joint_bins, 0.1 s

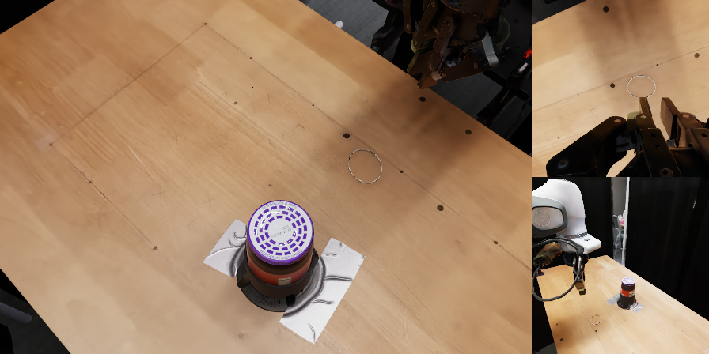R joints -3 -7 16 -148 0 144 30, 438 95 176, 4 -3 -100, 31 95 -2, 17. Camera 796 236 597, -31 -34 -89, -74 67 0

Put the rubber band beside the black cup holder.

128 135 128 130 122 134 137 49
